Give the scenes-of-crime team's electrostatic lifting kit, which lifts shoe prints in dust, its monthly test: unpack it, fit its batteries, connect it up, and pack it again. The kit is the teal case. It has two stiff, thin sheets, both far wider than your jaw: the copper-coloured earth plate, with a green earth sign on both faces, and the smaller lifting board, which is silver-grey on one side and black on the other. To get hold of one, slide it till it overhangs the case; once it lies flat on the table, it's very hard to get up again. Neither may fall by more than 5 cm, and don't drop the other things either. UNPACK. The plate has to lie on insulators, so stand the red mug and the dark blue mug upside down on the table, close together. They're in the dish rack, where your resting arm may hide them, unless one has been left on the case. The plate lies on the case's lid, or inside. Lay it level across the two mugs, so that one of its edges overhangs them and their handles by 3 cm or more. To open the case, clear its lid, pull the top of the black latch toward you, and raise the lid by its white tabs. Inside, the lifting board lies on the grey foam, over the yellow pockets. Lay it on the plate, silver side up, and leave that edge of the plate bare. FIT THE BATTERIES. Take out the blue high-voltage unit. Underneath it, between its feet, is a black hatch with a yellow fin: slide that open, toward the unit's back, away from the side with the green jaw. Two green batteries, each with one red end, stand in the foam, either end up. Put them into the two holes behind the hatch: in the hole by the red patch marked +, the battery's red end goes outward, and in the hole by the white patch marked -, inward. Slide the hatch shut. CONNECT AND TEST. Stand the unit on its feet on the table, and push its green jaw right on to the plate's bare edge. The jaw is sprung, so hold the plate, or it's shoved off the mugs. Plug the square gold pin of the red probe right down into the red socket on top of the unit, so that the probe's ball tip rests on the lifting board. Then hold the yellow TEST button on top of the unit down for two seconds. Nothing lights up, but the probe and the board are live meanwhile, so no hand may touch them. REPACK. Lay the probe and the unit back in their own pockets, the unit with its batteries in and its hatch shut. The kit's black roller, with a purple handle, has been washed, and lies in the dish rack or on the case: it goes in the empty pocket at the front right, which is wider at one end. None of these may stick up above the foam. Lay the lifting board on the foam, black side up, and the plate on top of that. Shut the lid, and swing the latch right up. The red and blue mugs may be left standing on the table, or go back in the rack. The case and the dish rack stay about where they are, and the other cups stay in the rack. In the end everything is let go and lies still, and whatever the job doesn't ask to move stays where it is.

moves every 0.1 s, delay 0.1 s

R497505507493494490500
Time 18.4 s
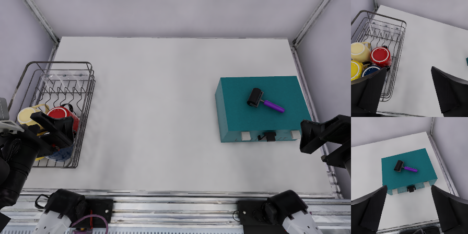C565 R583597293513526596598510483087 L428610302493526596597478513087

R494509515487489479500
R491514523480483470500
R488515527477478466500
R488514528477474466500
R491513526479473466500
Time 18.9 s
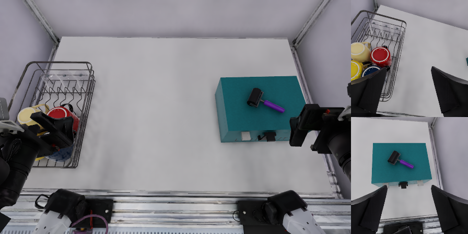C565 R581603300510544589599484497087 L428610302493527596597478513087

R492513528479470468500
R493515530479469470500
R495520535477468473460
R495525539476467475460
R497532542474467479460
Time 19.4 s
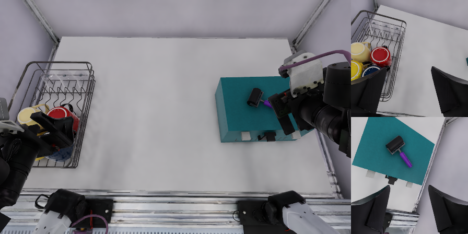C565 R578613313503569572582457538062 L428610302493527596597478513087

R498537545474467482484
R501539541476473488489
R503537536479478492500
R505531529483485496500
R506527524486490498500
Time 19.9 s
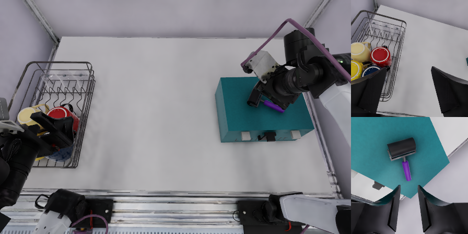C565 R579631330501591542557465574033 L428610302493527596597478513087

R503514514492493500500
R501503505497495500500
R499493500500496501500
R499491499501497501500
R498491499
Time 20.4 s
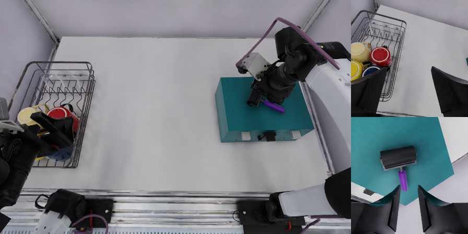C565 R581639335500595532552473581033 L428610302493527596597478513087

R499491499
R499492499
R500494499
R500496498
R500497498
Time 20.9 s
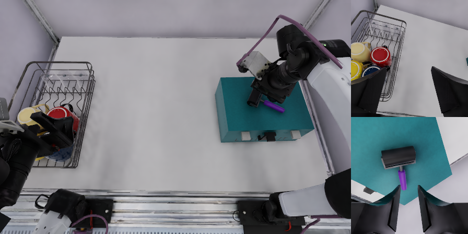C565 R580637335499595532551473582033 L428610302493527596597478513087

R500497499
R500497500
hold
hold
hold
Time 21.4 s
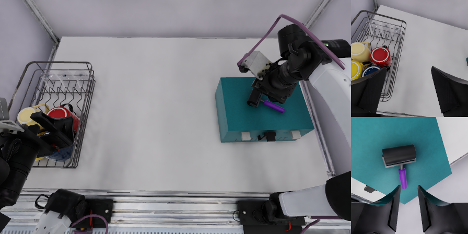C565 R580637334498595533551473582033 L428610302493527596597478513087

hold
R500508500497499500500
R499516499494499499500
R499523499491498499500
R498529498489497498500
R498529498489497498500
R499523497492498499500
R500517496494499499500
R500519495493499499500
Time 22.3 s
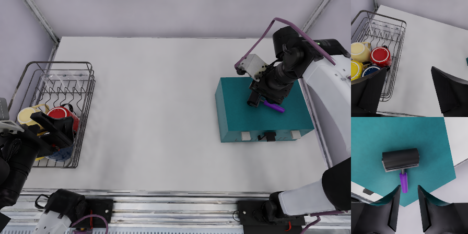C565 R580641335499596527549477584033 L428610302493527596597478513087

R499522495492499499500
R499525495491499499500
R499524495491499499500
R499525495491499499500
R500525495491499499500
R500526495491499499500
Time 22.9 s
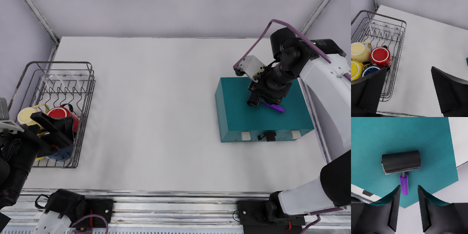C565 R580643335499597524549479585033 L428610302493527596597478513087

R499526494490499499500
R499523494491499499500
R499520494493499499500
R500517494494500499500
R499516494494499499500
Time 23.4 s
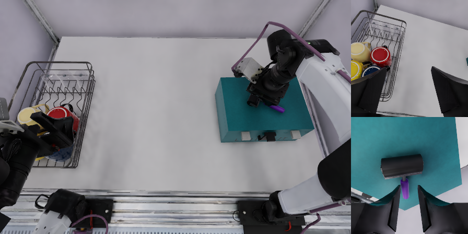C565 R580646335499598521549482585033 L428610302493527596597478513087

R500516494494500499500
R500516494494500499500
R500515494494500499500
R500511495496500499500
R500505498
hold
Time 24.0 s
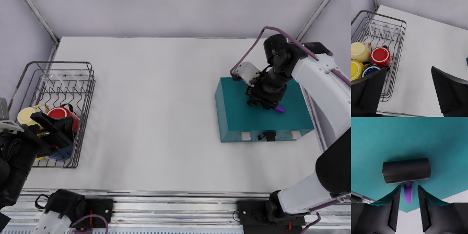C565 R581650334500599516549486586033 L428610302493527596597478513087

hold
hold
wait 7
R500499500500500500474
R500499500500500500474
R500499500500500500483
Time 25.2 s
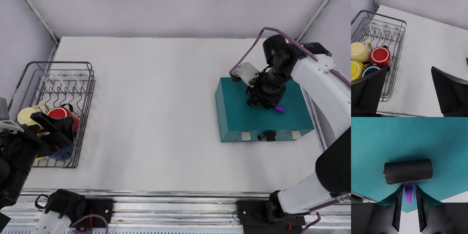C565 R580650334500599515548487587020 L428610302493527596597478513087

R500499500501500500492
R500499500500500500492
R500499500500500500492
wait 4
R500484500506500501490
R500470500511500501490
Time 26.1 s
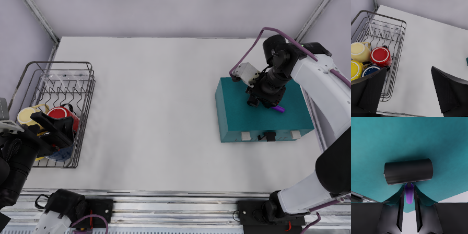C565 R580650334500599515548487587016 L428610302493527596597478513087

R495454500517503503490
R491443499522506505490
R477442497524514509490
R466445497524522514490
R455452496522527520490
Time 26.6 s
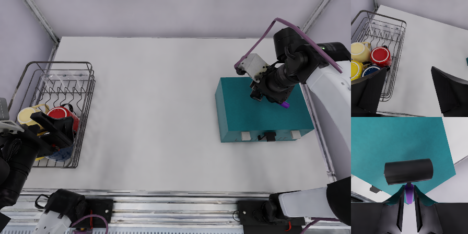C565 R576635332497594534553473580016 L428610302493527596597478513087

R450457496521531525490
R445464493517533530490
R441469490515534533490
R434485482508534535490
R430501474501533535490
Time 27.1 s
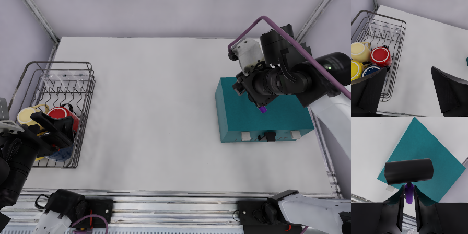C565 R555623325486584553580478556016 L428610302493527596597478513087

R433523468493529530490
R439537466488526524490
R451544469487522515490
R460546472488518509490
R469546478489513502490
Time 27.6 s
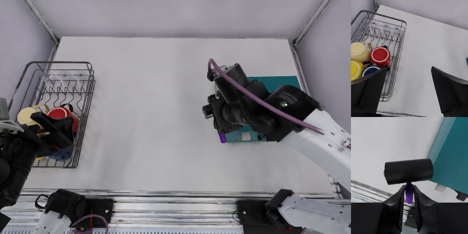C565 R532636308477586545593506536016 L428610302493527596597478513087

R475549481489510498490
R481547484490507494490
R484546485491505492490
R488542486493502491490
R491541487493501490490
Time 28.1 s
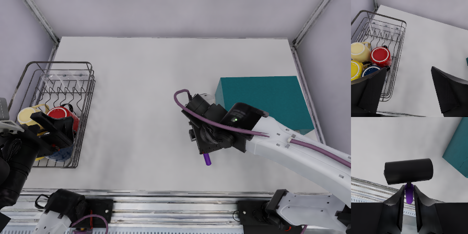C565 R524654296487595529595504531016 L428610302493527596597478513087

R494539489494500490490
R496538491494500489490
R498527496497500492490
R500516500499501495490
R501517504499502495490
